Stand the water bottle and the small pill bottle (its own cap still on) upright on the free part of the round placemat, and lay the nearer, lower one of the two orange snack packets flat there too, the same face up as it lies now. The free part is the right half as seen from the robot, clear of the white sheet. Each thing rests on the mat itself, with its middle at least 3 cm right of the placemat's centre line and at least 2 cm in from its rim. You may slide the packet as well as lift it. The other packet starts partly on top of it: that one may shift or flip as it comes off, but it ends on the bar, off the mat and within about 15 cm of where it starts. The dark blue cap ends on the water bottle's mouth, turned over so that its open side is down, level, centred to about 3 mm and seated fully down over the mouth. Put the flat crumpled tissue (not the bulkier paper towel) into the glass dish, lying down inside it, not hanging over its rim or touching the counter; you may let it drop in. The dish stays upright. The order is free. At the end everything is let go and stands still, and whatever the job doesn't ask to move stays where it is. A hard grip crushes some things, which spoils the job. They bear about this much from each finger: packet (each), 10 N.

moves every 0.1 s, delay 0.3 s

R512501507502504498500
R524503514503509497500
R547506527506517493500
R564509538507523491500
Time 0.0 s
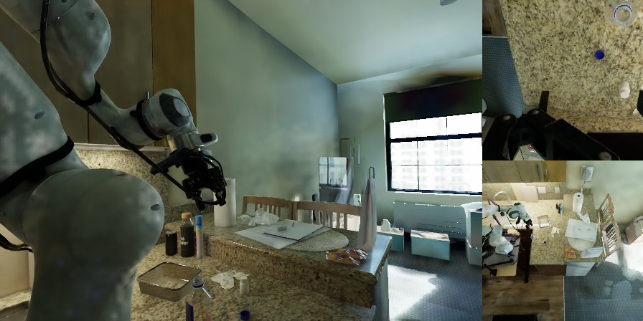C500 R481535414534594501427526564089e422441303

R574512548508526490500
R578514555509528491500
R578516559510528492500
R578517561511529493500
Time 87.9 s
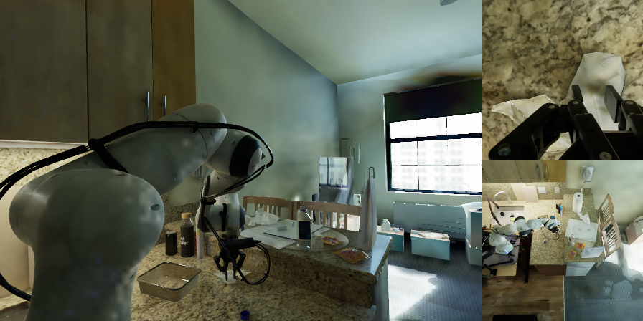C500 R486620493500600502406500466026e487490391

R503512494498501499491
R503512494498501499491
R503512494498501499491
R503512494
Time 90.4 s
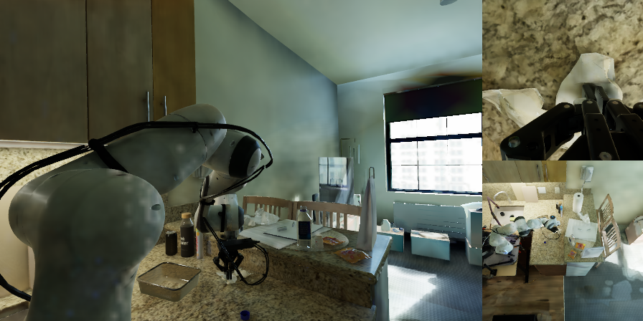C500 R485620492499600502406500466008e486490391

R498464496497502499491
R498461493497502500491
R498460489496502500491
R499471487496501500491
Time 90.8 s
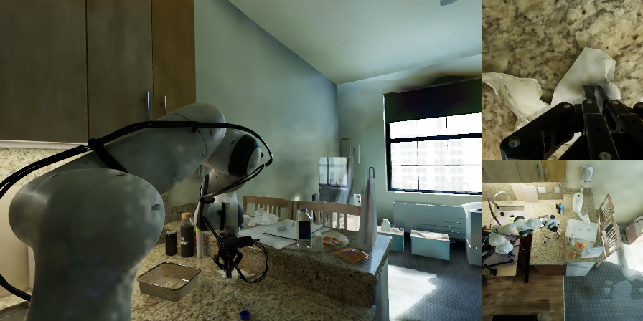C500 R484618494500600503406501466009e486489391

R500481485496501500491
R499489486496501500491
R499493487496501501491
R499494488496501501491
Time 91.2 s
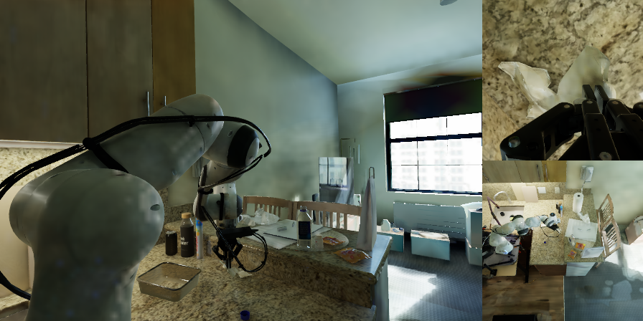C500 R484609495500600503406501466009e485485389

R499493489496501501491
R499493491497501500491
R500493494
R500496496
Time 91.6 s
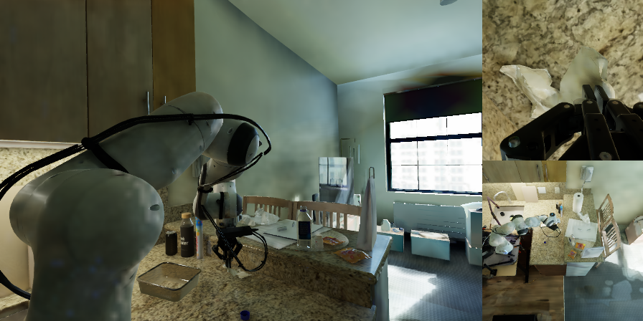C500 R484609494500600502406501467009e485483389

R500498498
hold
R501502501
R502503501
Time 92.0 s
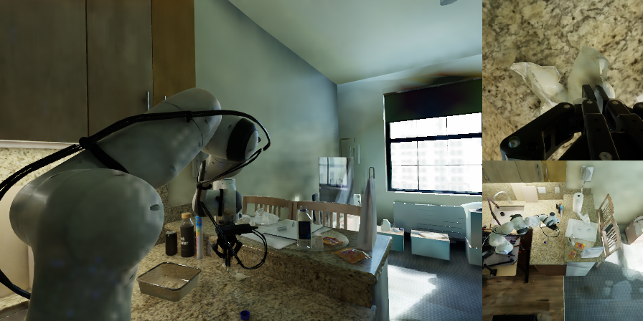C500 R484606492500600500405500468009e485481388

R502502502
R501502502
R501502502
R500502502
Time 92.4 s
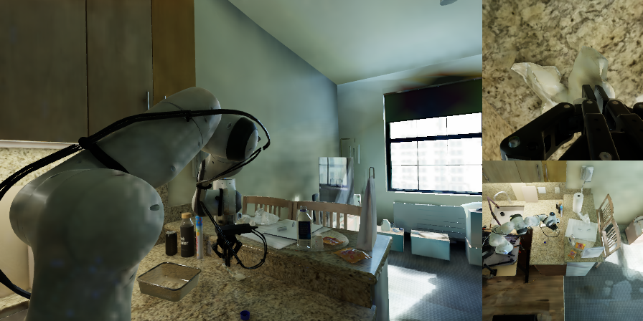C500 R484606491500600500405500468009e485481388

R500501503
R499501503
R499501503
R499501503
R500501503
R500501503
R500501503
R500501503
R500501502
R500501502
R500502501
R500502501
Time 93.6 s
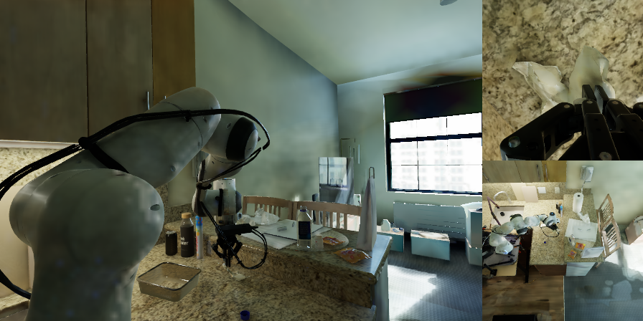C500 R484606491500600500406500467009e484481388

hold
hold
hold
hold
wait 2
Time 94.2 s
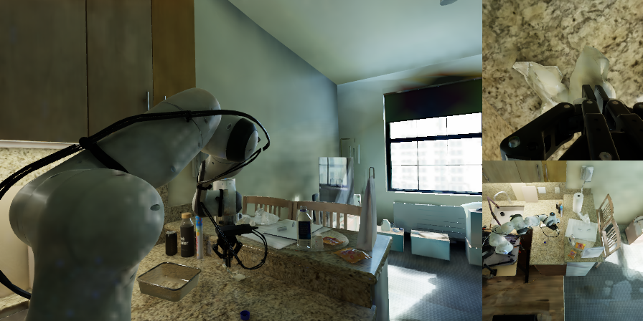C500 R484607492500600500405500467009e485481388

hold
hold
hold
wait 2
R498487499
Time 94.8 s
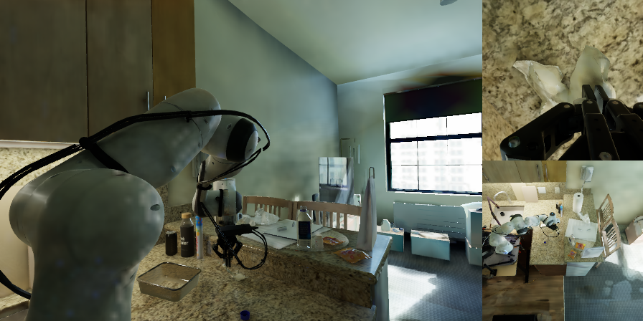C500 R484607492500600500405500467009e484481388

R497474499
R494455498
R493440495
R490431490
R488428484497500499491
R477435479496499499491
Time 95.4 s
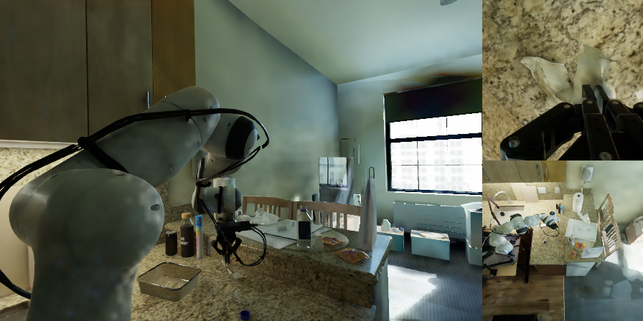C500 R483602494499600502405500468009e484479387

R468444477496499499491
R460461476496500499491
R456474477496500499491
R462485478496502498491
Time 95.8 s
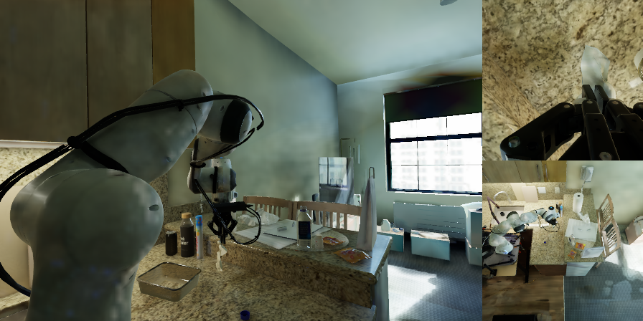C500 R478583496499600504405500467009e480470383

R461492479496502498491
R460495481496503498491
R464496482496503498491
R463497484497503497491
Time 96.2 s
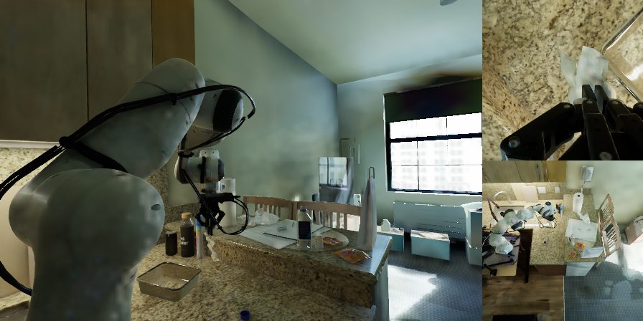C500 R464575495498600503406499465009e476465381

R462497484497503497491
R466497485497503497491
R469496486498503497491
R475496486498503497491
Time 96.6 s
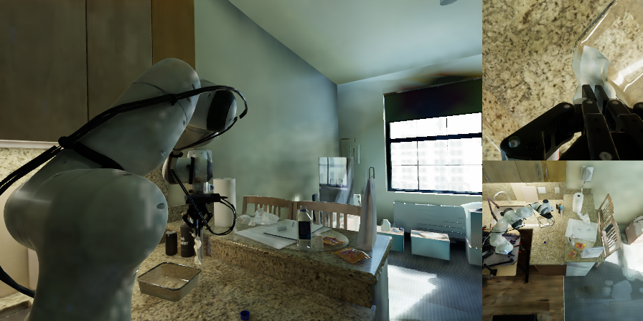C500 R451576493497600502406498465009e472464382

R480496487498503497491
R485496487498503497491
R489496488498503497491
R494497488498503497491
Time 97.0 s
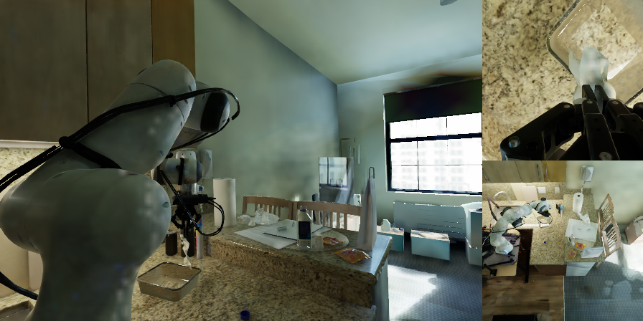C500 R440576493497600501406498465009e468464383

R495497488498503496491
R495497489498502496491
R495497489498502496491
R495497489498502496491
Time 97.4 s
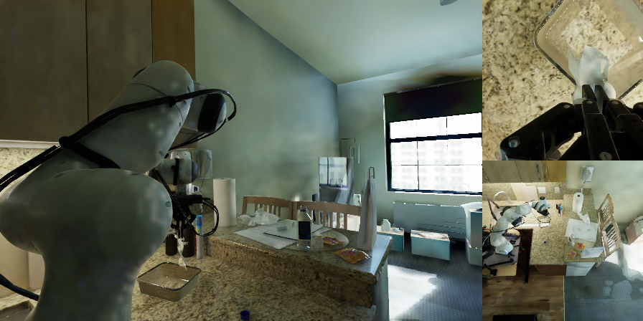C500 R435576492497600501406497465009e466464384

R496498489498503496491
R499497490499503496491
R502497490499503496491
R505497490499502496491
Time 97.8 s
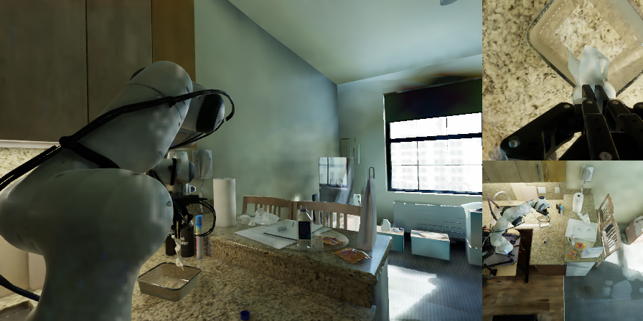C500 R432576492497600501406497465009e465464384

R506497490499502496491
R506497490499502496491
R506497491499502497491
R505496492499501497491
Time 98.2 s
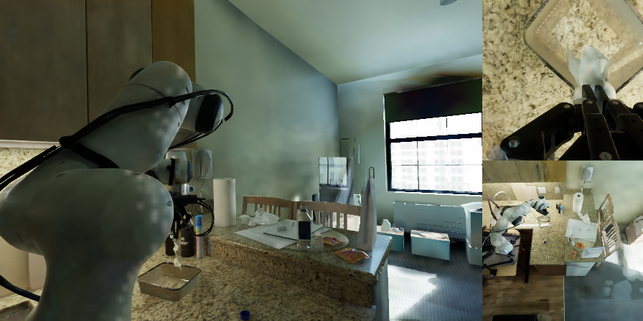C500 R431576492497600501406497466009e464464384

R504496494
R503497496
R501499498
hold
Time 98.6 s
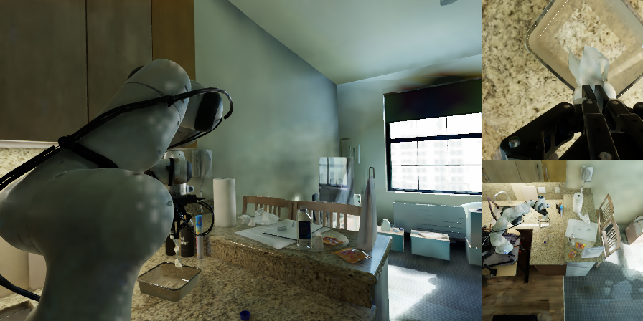C500 R432576490500600501406500467009e464463384

hold
R499502501
R498501501
R498501502
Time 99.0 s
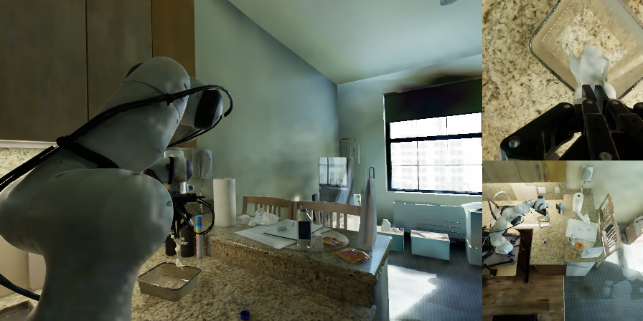C500 R433575489501600500406501467009e464462383

R499501502
R499501502
R499501502
R499501502
R499501502
R499501502
R499501502
R499501502
R499501502
R499501502
R500501502
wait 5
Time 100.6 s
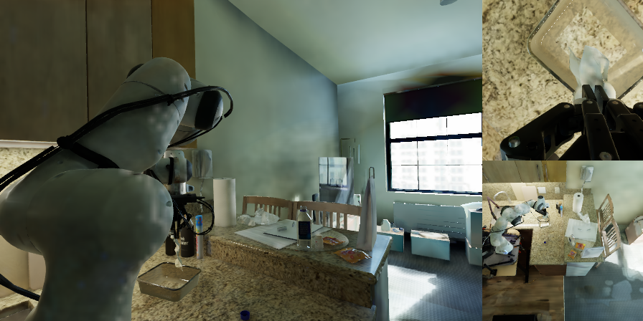C500 R432576489500600500405500467009e464462383

hold
R503506492500509500491
R506512485500519500491
R511519476500529501491
R515524470501536501491
R517524465501540500491
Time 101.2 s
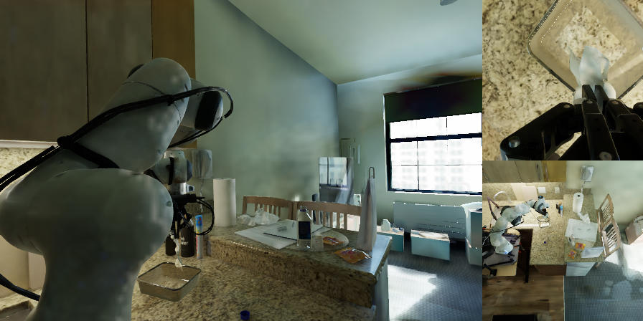C500 R433576489500600500404500471009e464462383

R518521461501542500491
R511518465502539499491
R503517470502536499491
R488514483502525499491
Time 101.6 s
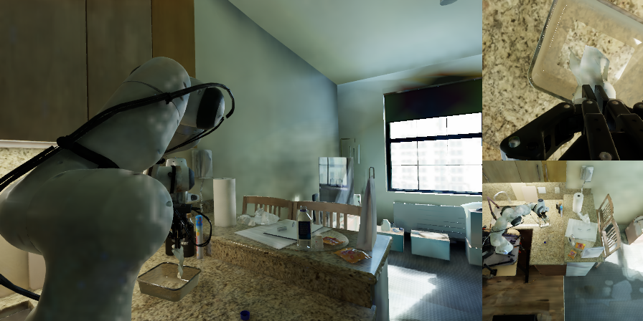C500 R436585483499600498400499504009e465462383

R475511495502515499491
R469511505502508500491
R466515511502505500491
R468522516502504500491
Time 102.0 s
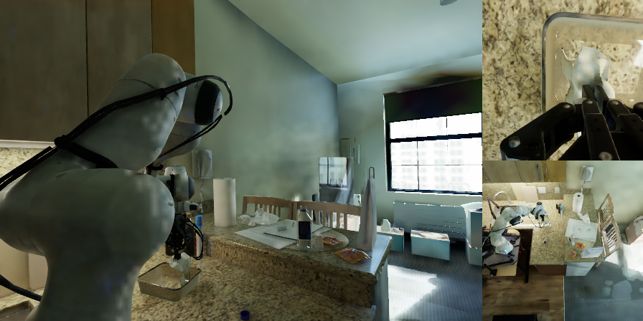C500 R436592477500600498406500534009e463461382

R470527519502503500491
R475533520502503500491
R477536520502503500491
R484537518502503500491
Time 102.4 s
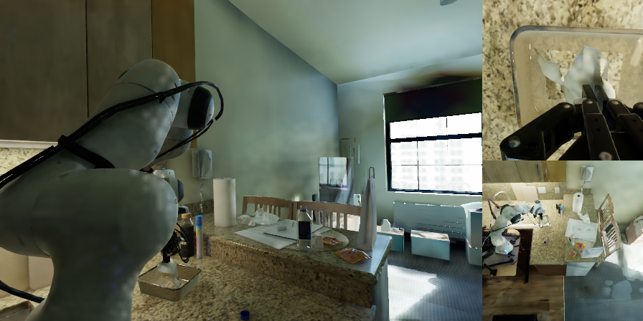C500 R424595478500600498407501537009e458464385

R488537516503502500491
R493534514503502500491
R495530512503502500491
R498520510503502500491
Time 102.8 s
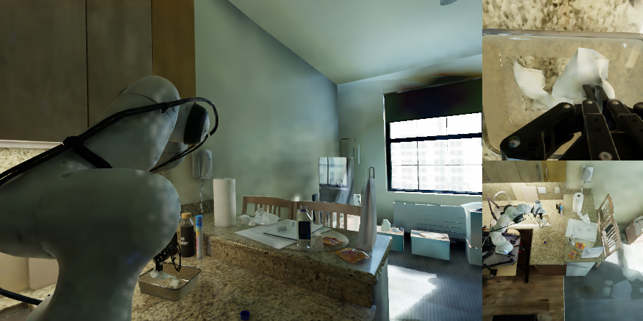C500 R417605481500600498408501538009e454472392

R500511509503502500491
R502503508503502499531
R503500507503502499531
R502499506503502499531
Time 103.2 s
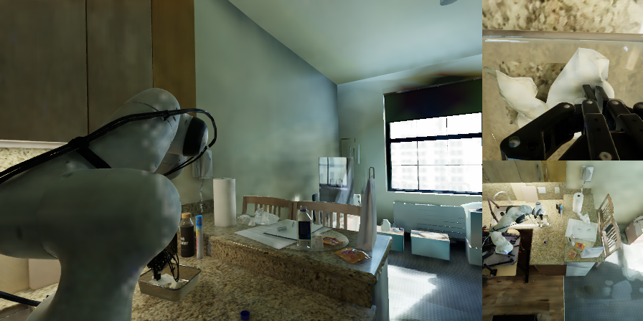C500 R415614482499600498408500538009e453478395

R502499505502502499522
R502499503502501499513
R501499502501501499505
hold
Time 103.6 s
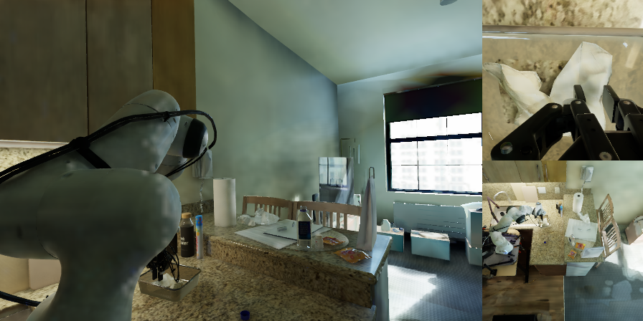C500 R415614483499600499408500539031e453479396

R501498499
R501498499
R501498499
R501498499
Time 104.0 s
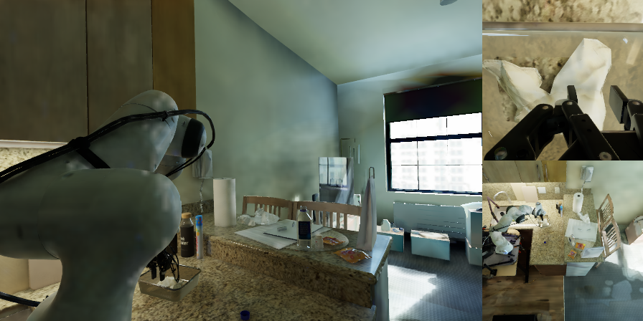C500 R415615484500600500408500540040e452479396

R501498499
R501498498
R500498498
R500499498
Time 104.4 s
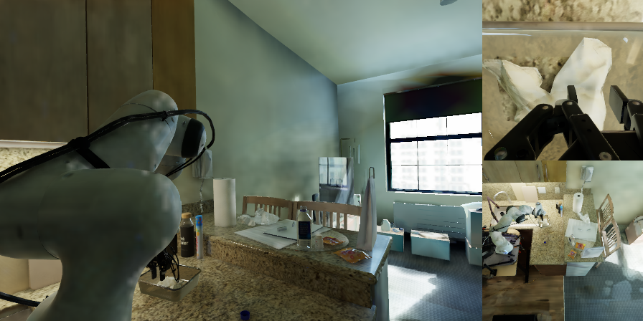C500 R415615484500600500408500540040e452479396

R500500497
R500500497
R500500497
R500500497
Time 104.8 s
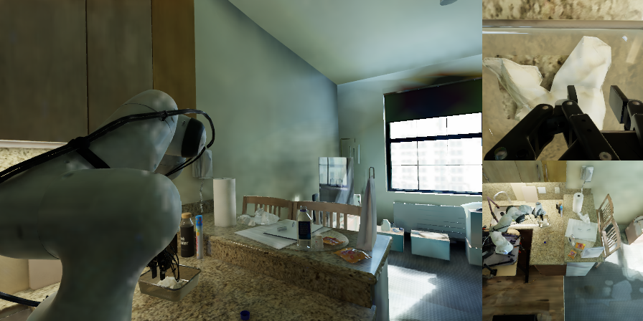C500 R415614484500600500408500540040e452479396

R500500498
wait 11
R500487499
R500474499
R505451496498498500500
R509433492496497500500
R532438478485489500520
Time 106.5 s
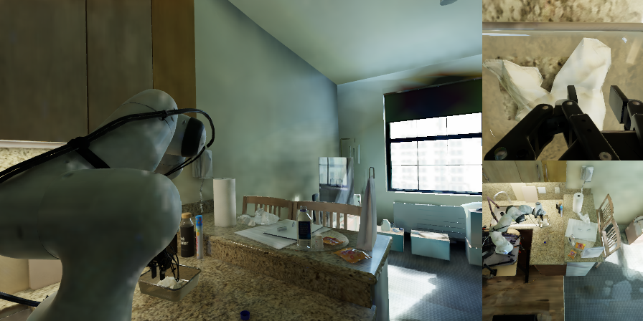C500 R415613484500600500408500540040e452478395

R555451465476483500520
R571470458469478501517
R577484460466476503508
R576496462465476504500
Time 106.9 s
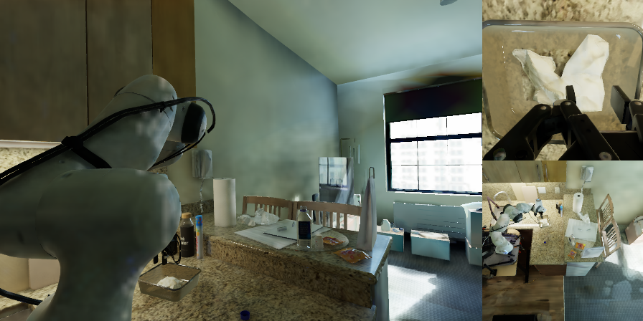C500 R420597481502600492407505537047e454470390

R572504466464477505500
R571517469465477505500
R574526472466477504500
R575539474468479503500
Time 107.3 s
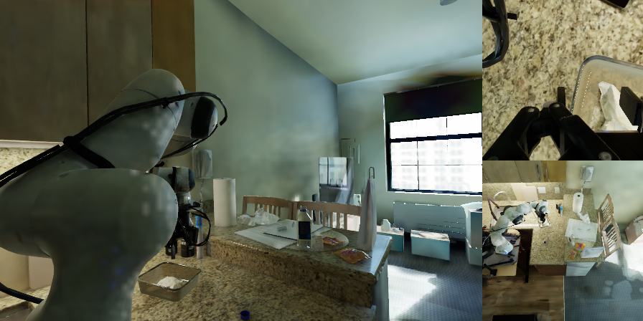C500 R445588465510591459402515511060e460469389

R575546476470480502500
R572553478472481501500
R568555479474482501500
R559551483477484501500
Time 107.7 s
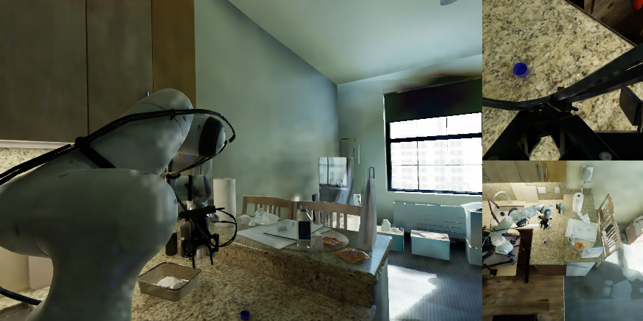C500 R468592452519571433402512485059e464481395

R552546486480486500500
R540535493485489500500
R530526497489492500500
R519516503494495500500
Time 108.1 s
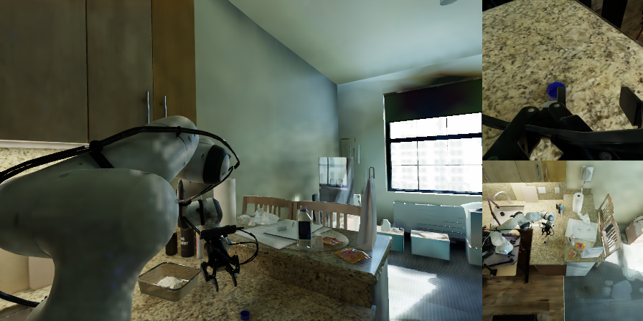C500 R488606442531552420406505466059e466498401

R511510506497496500500
R507506508498497500500
R506505507498497500500
R506506506
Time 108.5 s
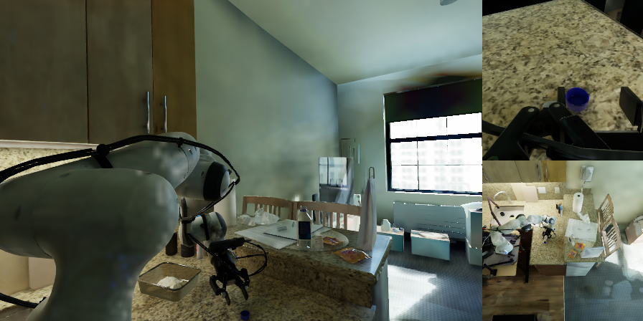C500 R496612439537543418408501460059e466508402

R507508505
R506508504
R504506504
R502503504
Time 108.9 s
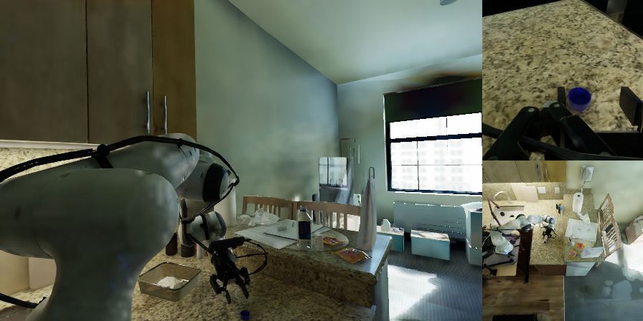C500 R496612439538542418409500458059e465510403

R501499504
R500497503
R500497501
R500498500
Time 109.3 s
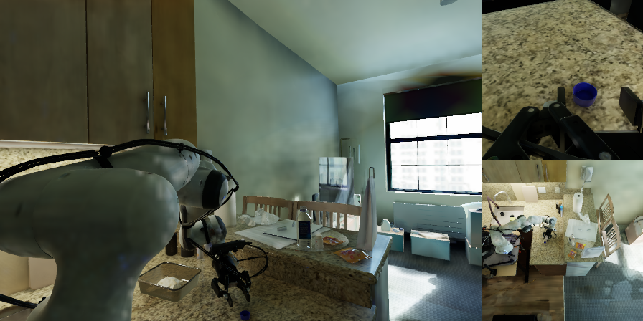C500 R498615440539541418410500457059e465513403

R500499498
R499499498
R499499498
R499499498
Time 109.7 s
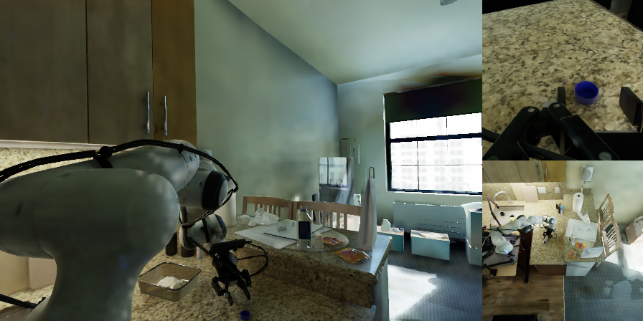C500 R498614441539542418410500457059e465514403

R499499498
R499499498
R499499498
hold
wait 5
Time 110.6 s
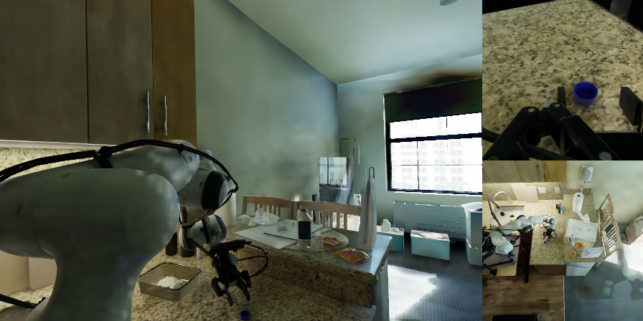C500 R498614440539541418410500457059e465514403

hold
hold
R500502500
R500502500
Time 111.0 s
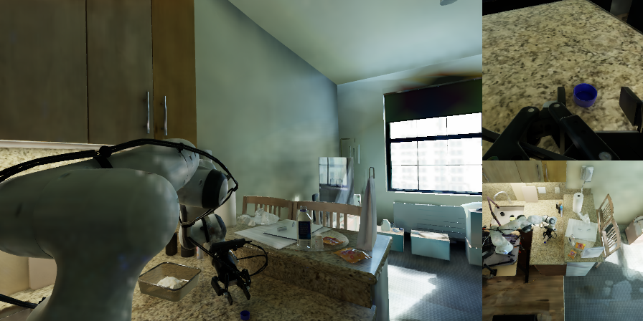C500 R498613440539541418410500457059e465513403

R503508496
R505512493
R505513492
R506514492
R505513492
R505512493
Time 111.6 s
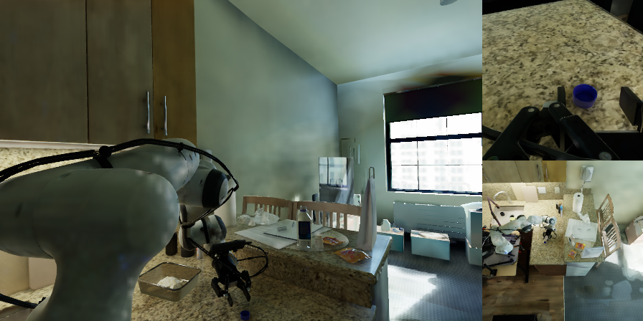C500 R498615439539541418410500457059e465513403

R505510494
R505509495
R505508495
R505508495
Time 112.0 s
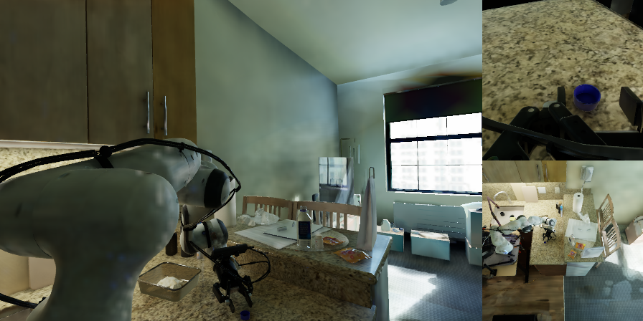C500 R499618436539541417410499457059e466513403

R504506496
R503504498
R503503500
R502502502502500499460
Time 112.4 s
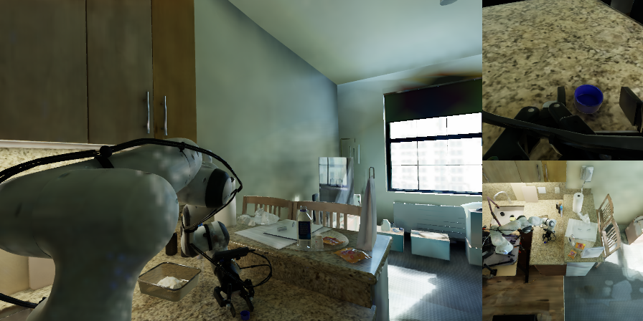C500 R500620434538541417409499458059e467513402

R502502502502500499460
R502501502502500499460
R502501501501500499460
R502501500501500500462
